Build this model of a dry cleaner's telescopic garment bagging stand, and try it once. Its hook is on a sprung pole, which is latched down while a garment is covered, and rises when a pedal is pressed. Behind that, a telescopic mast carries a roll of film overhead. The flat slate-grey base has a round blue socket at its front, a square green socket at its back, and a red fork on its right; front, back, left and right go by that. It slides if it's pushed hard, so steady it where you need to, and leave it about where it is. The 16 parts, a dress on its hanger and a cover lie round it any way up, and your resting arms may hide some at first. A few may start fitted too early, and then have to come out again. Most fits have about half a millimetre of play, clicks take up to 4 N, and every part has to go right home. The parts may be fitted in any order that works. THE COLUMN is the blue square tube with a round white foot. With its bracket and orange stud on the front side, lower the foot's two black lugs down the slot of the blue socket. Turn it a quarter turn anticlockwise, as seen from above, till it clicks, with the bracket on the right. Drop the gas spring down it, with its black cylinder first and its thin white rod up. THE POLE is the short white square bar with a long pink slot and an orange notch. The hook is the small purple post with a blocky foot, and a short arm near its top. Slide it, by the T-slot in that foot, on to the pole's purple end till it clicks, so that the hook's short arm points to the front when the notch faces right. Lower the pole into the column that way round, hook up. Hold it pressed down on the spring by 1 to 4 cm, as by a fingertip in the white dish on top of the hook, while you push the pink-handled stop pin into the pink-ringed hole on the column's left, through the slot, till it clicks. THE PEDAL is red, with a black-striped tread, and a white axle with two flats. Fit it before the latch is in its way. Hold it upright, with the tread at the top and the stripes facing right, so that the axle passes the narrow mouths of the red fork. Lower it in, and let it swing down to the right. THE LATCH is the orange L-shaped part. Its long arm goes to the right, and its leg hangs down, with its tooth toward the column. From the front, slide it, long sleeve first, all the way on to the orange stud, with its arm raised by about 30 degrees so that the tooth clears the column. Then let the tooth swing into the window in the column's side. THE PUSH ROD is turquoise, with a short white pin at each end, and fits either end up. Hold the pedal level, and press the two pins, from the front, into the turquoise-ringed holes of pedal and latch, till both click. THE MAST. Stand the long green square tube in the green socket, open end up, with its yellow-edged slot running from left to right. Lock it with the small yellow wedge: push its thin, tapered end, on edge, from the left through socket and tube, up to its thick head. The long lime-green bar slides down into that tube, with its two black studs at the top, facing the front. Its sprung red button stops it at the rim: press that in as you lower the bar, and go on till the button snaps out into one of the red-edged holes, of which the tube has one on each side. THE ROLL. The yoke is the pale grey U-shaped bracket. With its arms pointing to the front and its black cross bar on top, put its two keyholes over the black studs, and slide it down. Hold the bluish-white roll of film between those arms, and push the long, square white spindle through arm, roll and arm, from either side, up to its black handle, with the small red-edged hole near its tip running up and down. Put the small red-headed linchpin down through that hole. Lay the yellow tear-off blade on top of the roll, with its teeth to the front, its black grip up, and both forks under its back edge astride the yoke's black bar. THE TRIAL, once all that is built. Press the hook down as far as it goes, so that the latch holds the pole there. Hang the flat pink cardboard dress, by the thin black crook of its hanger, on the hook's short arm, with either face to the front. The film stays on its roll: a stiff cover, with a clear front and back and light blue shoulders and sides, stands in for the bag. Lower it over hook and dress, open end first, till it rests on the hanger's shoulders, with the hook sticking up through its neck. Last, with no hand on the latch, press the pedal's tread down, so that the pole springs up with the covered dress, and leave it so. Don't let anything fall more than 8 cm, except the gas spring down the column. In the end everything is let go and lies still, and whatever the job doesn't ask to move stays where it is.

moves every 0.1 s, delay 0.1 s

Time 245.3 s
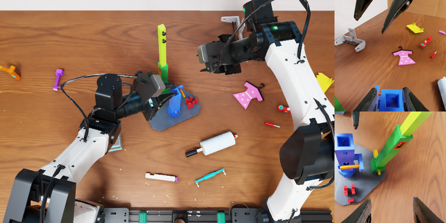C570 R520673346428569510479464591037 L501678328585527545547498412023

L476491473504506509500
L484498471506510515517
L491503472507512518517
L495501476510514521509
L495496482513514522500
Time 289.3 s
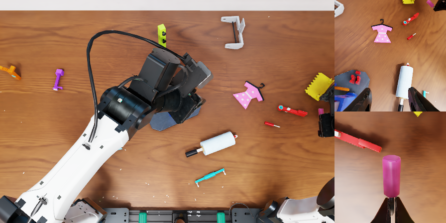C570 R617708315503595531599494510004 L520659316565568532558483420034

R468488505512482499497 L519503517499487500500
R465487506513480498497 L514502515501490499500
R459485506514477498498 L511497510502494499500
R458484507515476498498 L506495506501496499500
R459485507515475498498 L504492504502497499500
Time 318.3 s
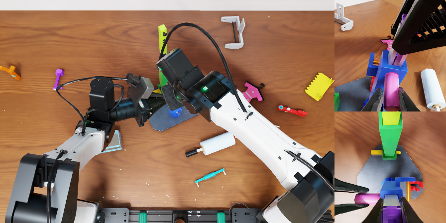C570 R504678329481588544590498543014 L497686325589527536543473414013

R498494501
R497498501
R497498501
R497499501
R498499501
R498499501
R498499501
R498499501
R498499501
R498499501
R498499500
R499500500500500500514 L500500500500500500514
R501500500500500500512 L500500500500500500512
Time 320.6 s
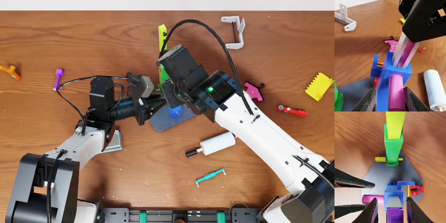C570 R503674330477585547590499544025 L497686326589528537544474414024

R502506499 L500501498
R501503499 L500501498
L500501498
hold
hold
L499502499
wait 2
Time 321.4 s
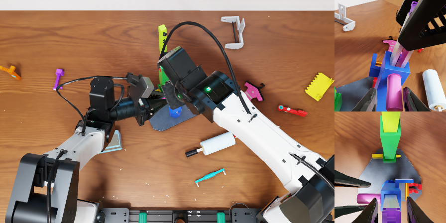C570 R504676330480586546590498544025 L497686326589527537544474414024

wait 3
R500499498 L496499500
R500497497 L493498499
R501490494 L483496495
R502483492 L473493492500499501500
R502475491 L464494494500497503500
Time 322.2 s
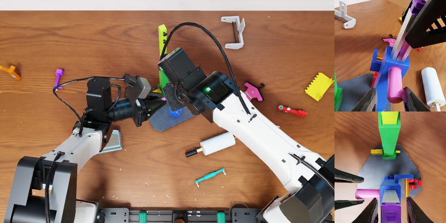C570 R505677327482589543590497544025 L492687324588529537545471416024

R501465493504500503500 L460496498501496504500
R499461496506500505500 L468497501503497504500
R498460500508500506500 L469498508504496506500
R498464500507500505500 L466499513503494508500
R499468499506500505500 L463498519503492510500
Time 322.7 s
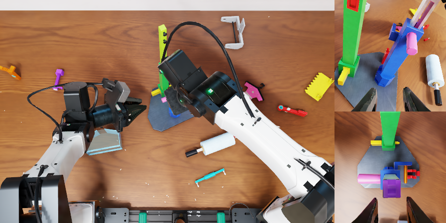C570 R506674324484590541590496544025 L479690322584536541553466422024

R498471501506500505500 L460499523504491511511
R498473501506500505500 L458503524502490513511
R497474502506500505500 L457507524500489513506
R497475502506500505500 L456510524499489513500
R497474502506500505500 L455511523497489513500
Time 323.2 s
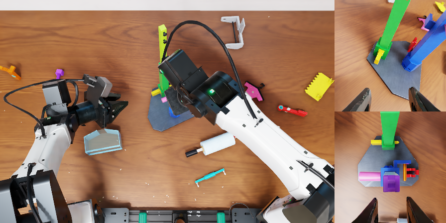C570 R507673324484590542590496544025 L464692327573547550566470432035

R497475502506500505500 L455511522497489513500
R498478502505500504500 L454511522497489513500
R499487501503500502500 L453512522496488513500
R500496501 L454512521495488513500
L453512520494488513500
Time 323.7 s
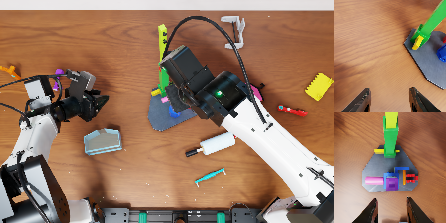C570 R506666324480586546590498543025 L448697333558559556579475445035

R500502500 L451513520494487513500
R500502500 L451513519494487513500
R500502500 L451514518493487512500
R500502500 L450513518492487512500
R500502500 L451513518492487512500
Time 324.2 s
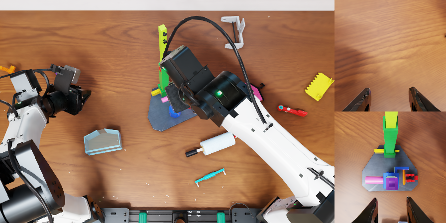C570 R506666324480586546590497543025 L432702338540570559590482460035

L450513518493487512500
R500502500 L449514517492486512500
L450514515492486511500
L454513514492486510500
L460511512493488509500
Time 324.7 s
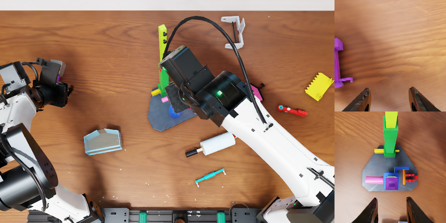C570 R506666324480586546590497543025 L416707344522579557596492475035

L465509510494489508500
L469507508495491506500
L473506507495492505500
L476505506496493504500
L480505506497494504500
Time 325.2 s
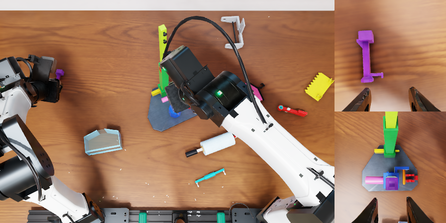C570 R506666324480586546590497543025 L407709346510583554599498484035

L481504506497494503500
L481504506497494503500
L480504507497494503500
L481504506497495503500
L484504504497496502500
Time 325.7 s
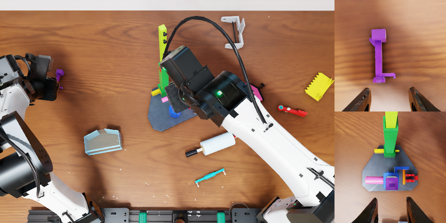C570 R506666324480586546590497543025 L403711347506585553599501488035

L487503503498496502500
L489502503499497502500
L490502503499497501500
L491502503499497501500
L491502504499497501500
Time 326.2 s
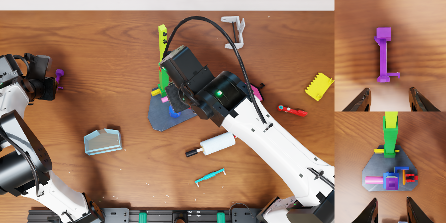C570 R506666324480586546590497543025 L402711347504585552599502489035

L492501504
L494500502
L497500501
hold
hold
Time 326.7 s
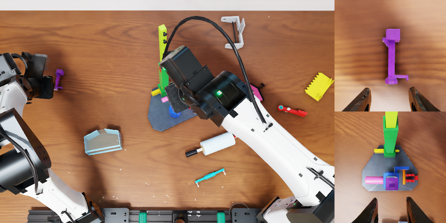C570 R506666324480586546590497543025 L399711348502586552600503492035

hold
L502502502
L502505505501502500500
L503512509
L503517512
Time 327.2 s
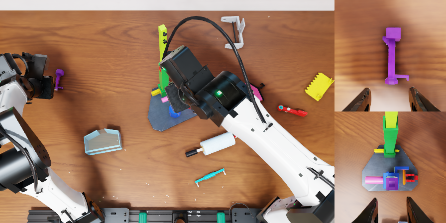C570 R506666324480586546590497543025 L399713348502586551600502492035

L504518514501503500500
L504516513
L505509512502503500500
L506506511502503500500
L506505511502502501500
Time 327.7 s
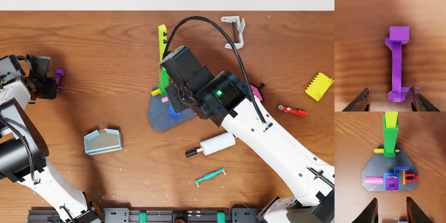C570 R506666324480586546590497543025 L398720351503586550600501491035

L507505512502502501500
L507504509
L506504509
L505504509
L505505509
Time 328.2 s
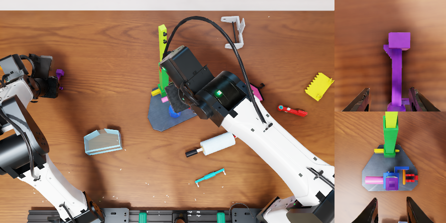C570 R506666324480586546590497543025 L399723353503586551600502491035

L506505508
L505504507
L505502506
L505500505
L505499505
